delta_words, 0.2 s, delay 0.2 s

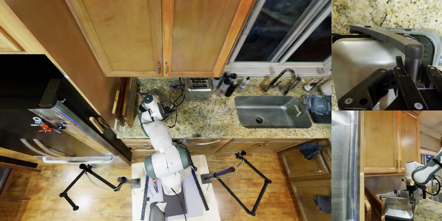R -52 1179 593, 18 97 18, -68 26 -69, 20. Camera 1436, 0 89 47, 100 0 0

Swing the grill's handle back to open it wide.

R right 37 up 42 away 39 tipaway 4 tipright 4 close 20
